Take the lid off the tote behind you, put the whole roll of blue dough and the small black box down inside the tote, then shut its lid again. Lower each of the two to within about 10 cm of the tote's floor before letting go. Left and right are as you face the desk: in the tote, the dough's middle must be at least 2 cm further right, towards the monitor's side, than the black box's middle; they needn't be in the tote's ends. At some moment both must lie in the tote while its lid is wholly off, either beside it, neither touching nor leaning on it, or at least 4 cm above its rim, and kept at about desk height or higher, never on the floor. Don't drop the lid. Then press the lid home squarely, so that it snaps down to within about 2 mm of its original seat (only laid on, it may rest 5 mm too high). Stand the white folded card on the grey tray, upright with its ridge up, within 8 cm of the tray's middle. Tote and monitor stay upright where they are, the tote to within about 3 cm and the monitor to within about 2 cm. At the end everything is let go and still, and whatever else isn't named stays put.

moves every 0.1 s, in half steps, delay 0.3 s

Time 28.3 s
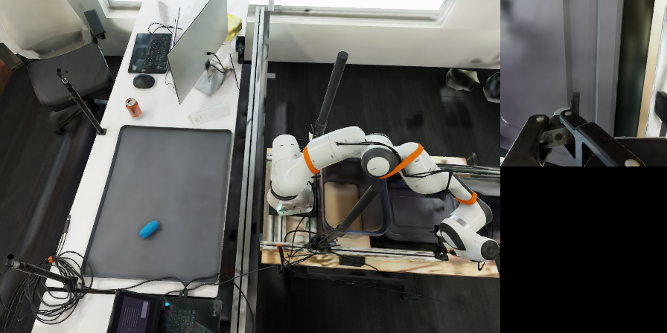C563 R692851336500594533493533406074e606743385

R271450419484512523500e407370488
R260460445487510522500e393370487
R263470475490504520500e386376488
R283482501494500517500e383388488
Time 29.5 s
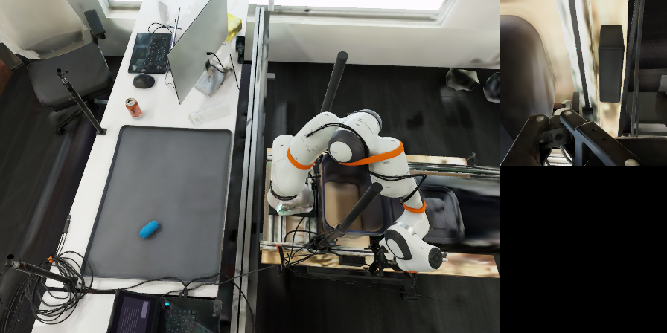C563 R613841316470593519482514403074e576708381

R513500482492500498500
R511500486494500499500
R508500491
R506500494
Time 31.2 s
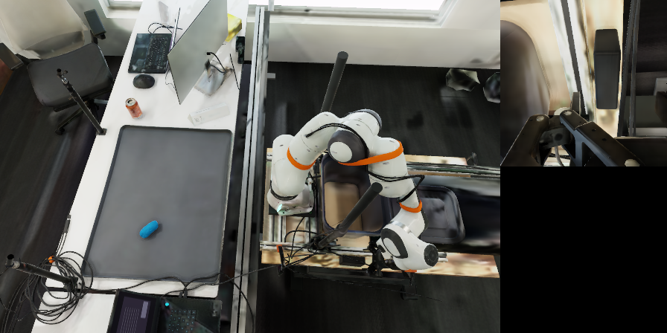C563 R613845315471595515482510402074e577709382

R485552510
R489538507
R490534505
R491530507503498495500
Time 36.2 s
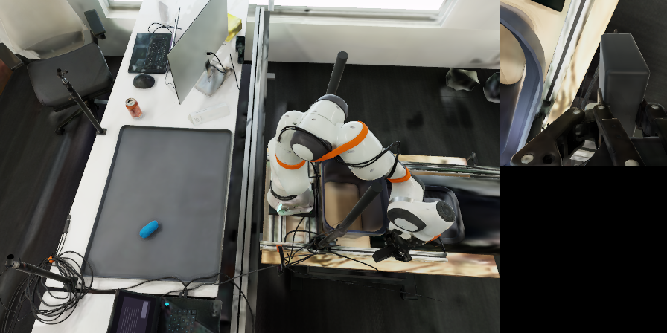C563 R627815317486598489532494406027e546696381

R494490487497504505490
R497488489
R501490491
R504492493
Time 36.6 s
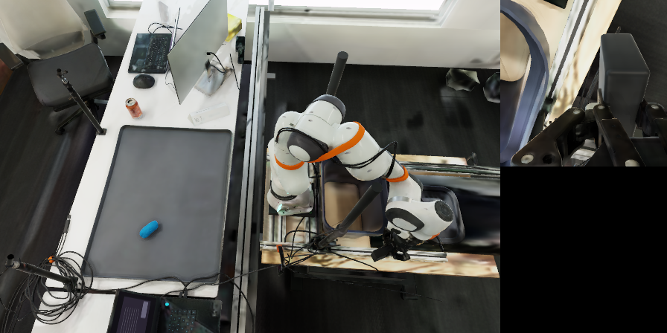C563 R626814317485598489532494406027e544696380

R505496496
hold
hold
hold
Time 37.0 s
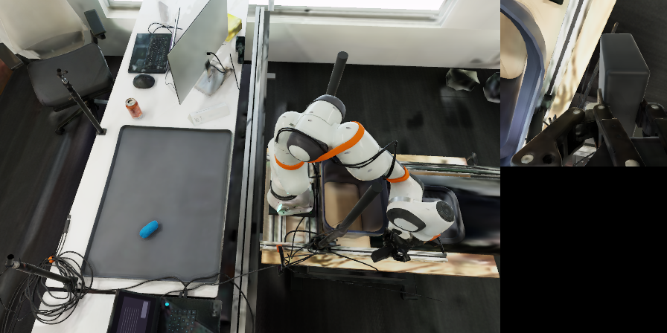C563 R625813316484598488531494405027e544696380

hold
hold
hold
hold
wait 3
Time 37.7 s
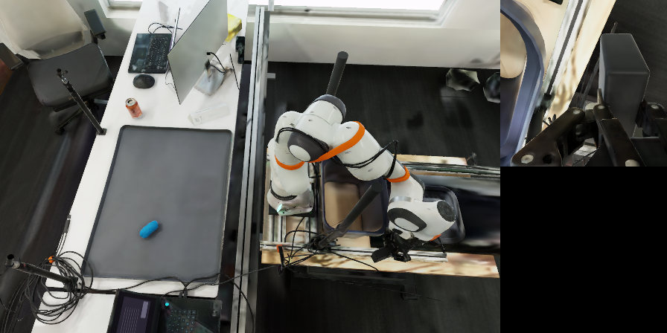C563 R625813316484598488531494405027e544696380

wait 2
R508458521500484500490
R518414541498468499490
R515384572503454499490
R508368596509446496490
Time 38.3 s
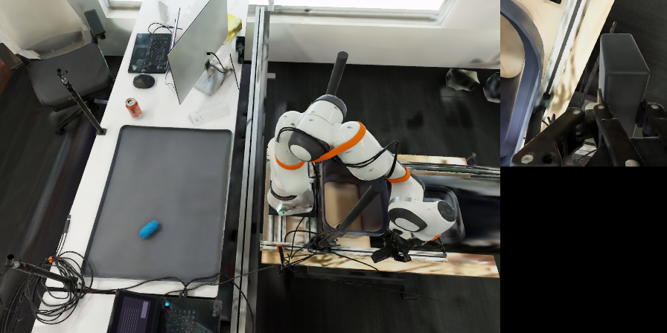C563 R626813316484598488532493405027e544696380

R488394602516448493490
R468422600519452492490
R458450589519458492490
R449484589520460491490
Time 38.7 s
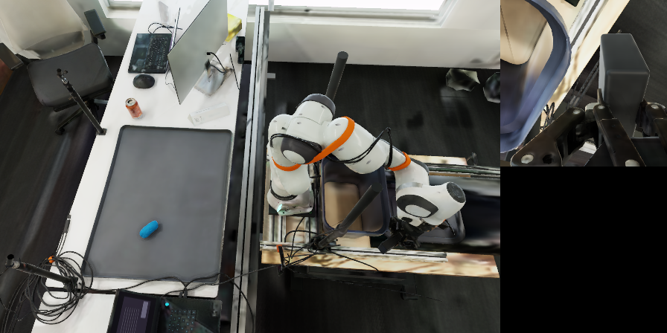C563 R630800325484598485549495413027e536696379

R446506591519462488490
R444518594520462486490
R442530593518462485490
R446538591516462481490
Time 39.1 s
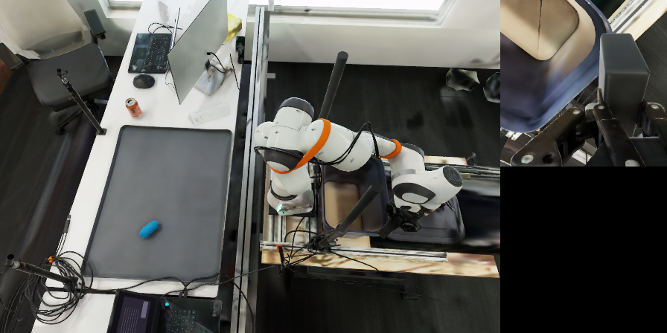C563 R626792338488599492564501423027e522697374

R450546587514462480490
R466538568510470480490
R470548561506470483490
R475558557501468482490
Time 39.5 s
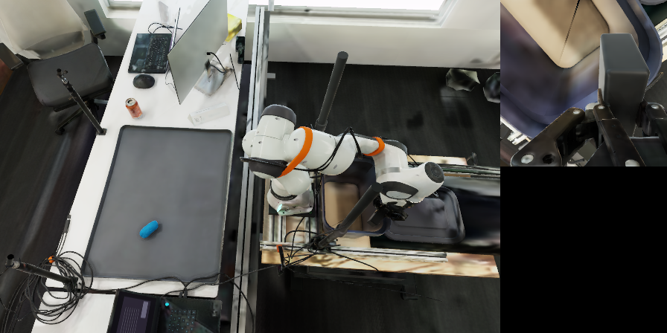C563 R619797350491600501575507434027e510700370

R473570556500464484490
R479558546499470486490
R486566536495468490490
R494576526489466491490
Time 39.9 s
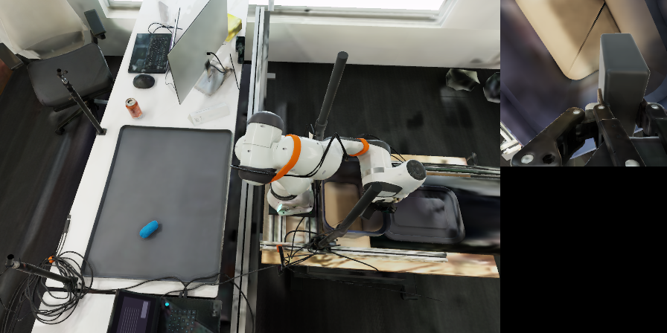C563 R614804358495600504583506445027e503704367

R497582521485464493490
R500594516482464499490
R505602510478464501490
R509602505477464503490
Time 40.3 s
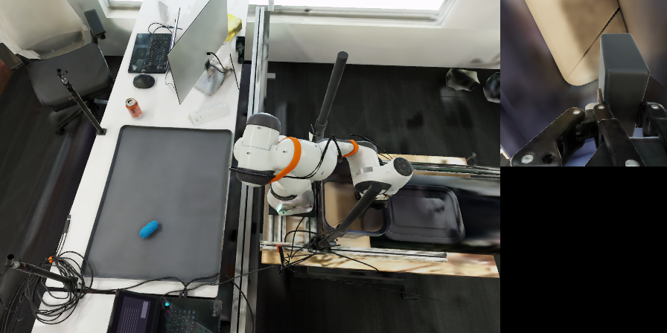C563 R611814363496600500590504456027e502704367

R510606499478466506490
R508608495478470506490
R509610493478472506490
R505590496481478505490
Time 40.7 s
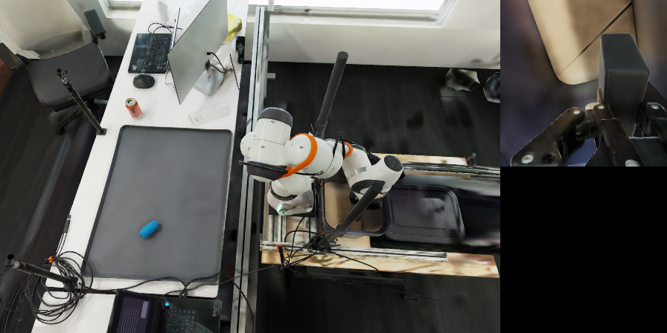C563 R611827364495599490595502470027e512700370

R501588498485482502490
R499584502488486500490
R500580504489486498490
R496574507492488498490
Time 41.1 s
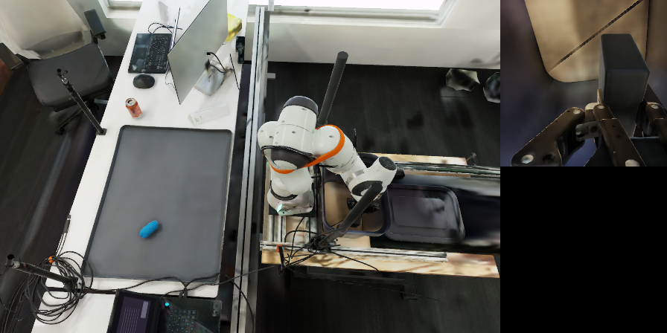C563 R611840363493598480598503480027e529696377

R497566510494490499490
R497548512497492498490
R499540513498492496490
R501532514499492495490
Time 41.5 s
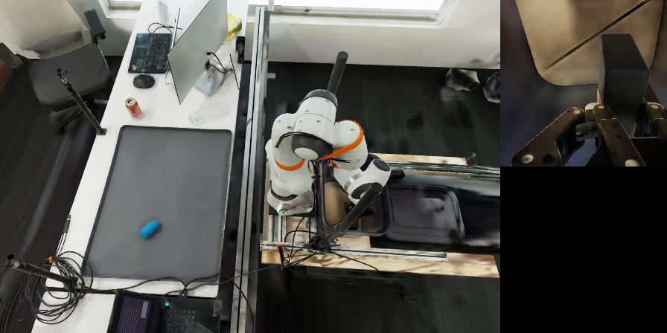C563 R611850361493596474599503484027e544696383

R501530517501494494490
R499528518503494495490
R499528518503494495490
R500528516503494495490
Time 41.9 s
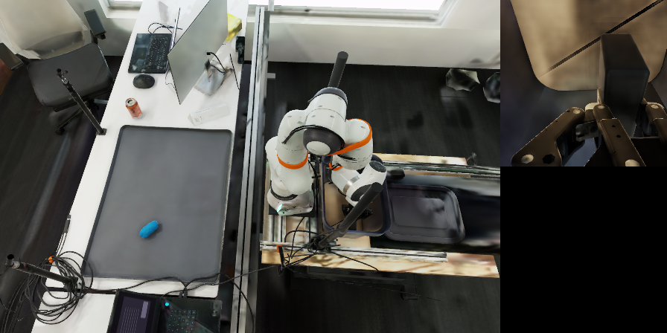C563 R610855360493595471599503486027e552697387

R500526516503494495490
R500520516503496495490
R500516516503496495490
R500510519505496496490
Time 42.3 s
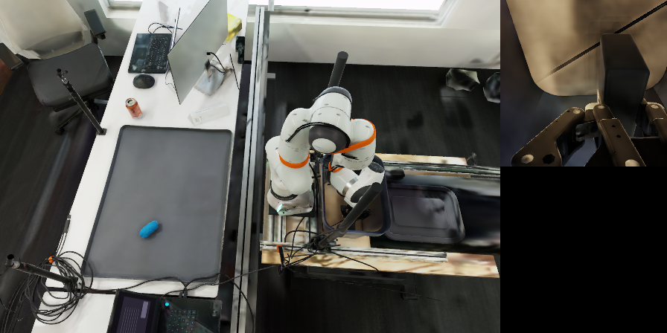C563 R610858361494595470599502486027e556698389

R500508519505496496490
R499506521505496496490
R499506521505496496490
R498506520505496496490
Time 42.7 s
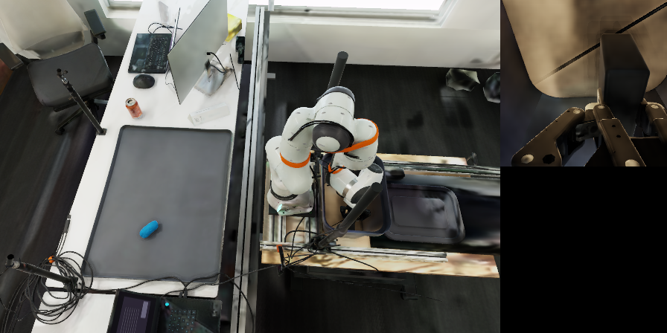C563 R610859360494595469599502486027e559699390

R492506516
R491504511
R493502508
R496500502
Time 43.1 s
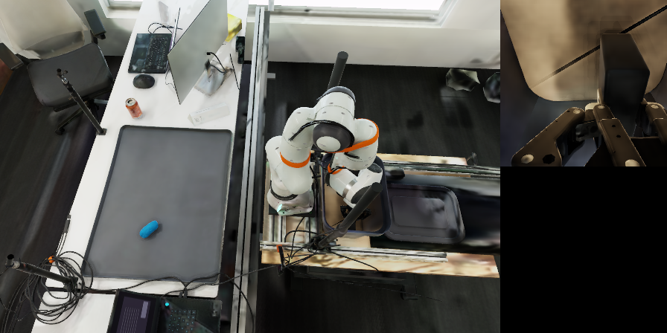C563 R611860362497595470599500488027e559699391

hold
hold
hold
R500498500500500500540
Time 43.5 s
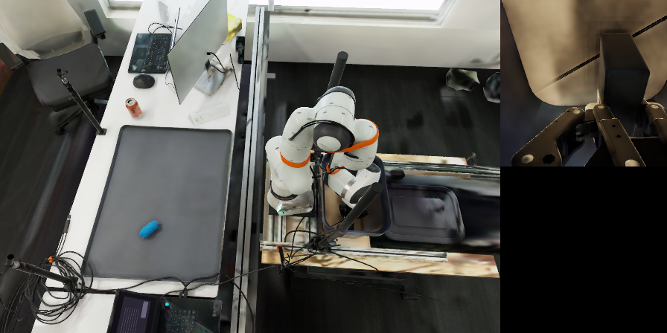C563 R610860363497596471599500488027e559699391

R500498500500500500540
R500498500500500500540
R500498500500500500537
R500498500500500500528
R500498500500500500520
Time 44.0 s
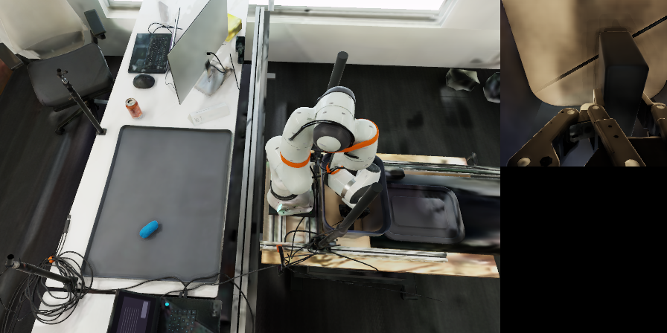C563 R610860363497596471599500488039e559699391

R500498500500500500511
hold
hold
hold
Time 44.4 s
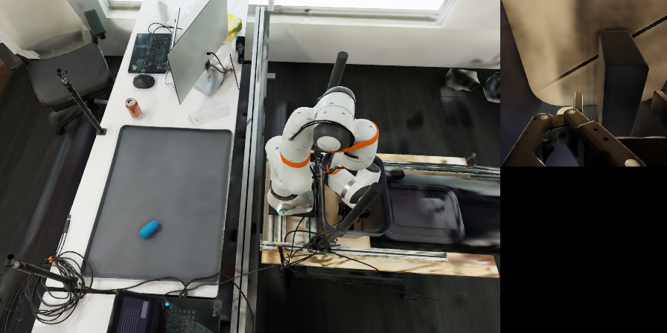C563 R610860363497596471599500488071e559699391

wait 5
R502478497498500503500
R505454496497502505500
R501408494504508509500
R500370496510512511500
R493344500521518512500
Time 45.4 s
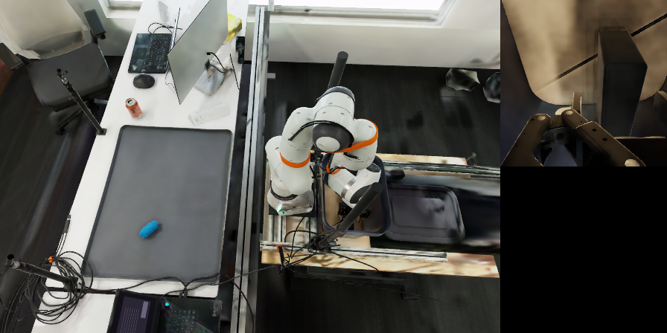C563 R610859362496595471599500488073e556698389

R483332506529520510500
R481330508533524511500
R484332507532528512500
R502336504528528515500
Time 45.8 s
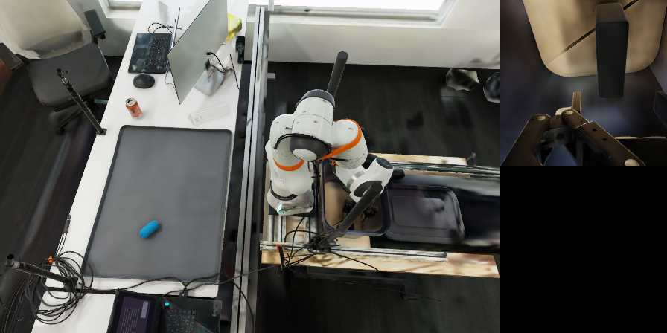C563 R610843359488595472598507480073e538696381

R521340501523530516500
R540346499518528517500
R554350500512528519500
R562354502509528517500
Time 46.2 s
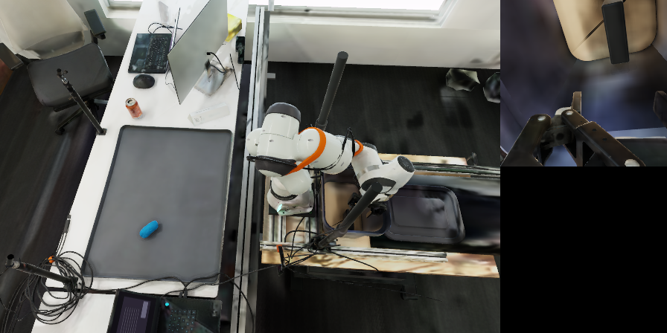C563 R608818358480597488593515466073e515699371

R567356505506528517500
R567356510506528517500
R566354511506530517500
R563352515506530517500
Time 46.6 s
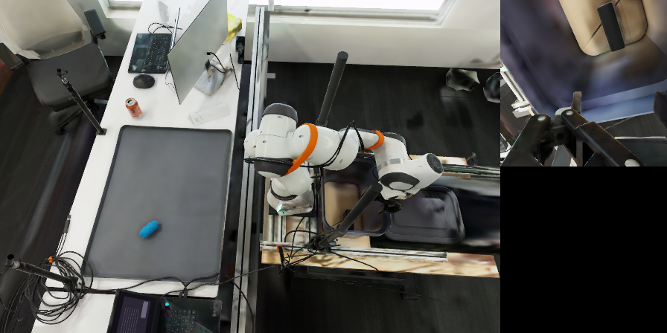C563 R612795356475597498586521453073e515699371

R561348518505530515500
R557356522506528513500
R553362525507526511500
R543406521505518510500
